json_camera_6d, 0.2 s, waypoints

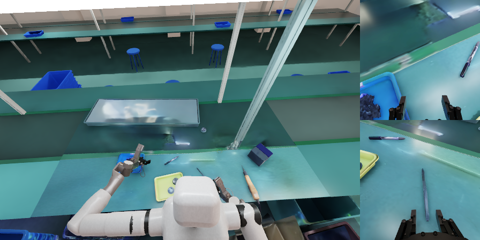R 230 484 1139, -47 -20 86, 83 -44 35, 35. L -276 320 1175, 28 5 96, 92 28 -28, 63. Camera 1219, -3 -66 -75
{"right": {"position": [0.230, 0.484, 1.139], "rotation": [-0.313, -0.875, -0.370, 0.825, -0.443, 0.350], "gripper": 0.035}, "left": {"position": [-0.276, 0.320, 1.175], "rotation": [0.281, -0.959, -0.027, 0.919, 0.277, -0.281], "gripper": 0.063}}

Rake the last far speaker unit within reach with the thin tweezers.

{"right": {"position": [0.229, 0.482, 1.146], "rotation": [-0.310, -0.875, -0.372, 0.821, -0.444, 0.359], "gripper": 0.034}, "left": {"position": [-0.276, 0.320, 1.175], "rotation": [0.281, -0.959, -0.026, 0.919, 0.277, -0.282], "gripper": 0.063}}
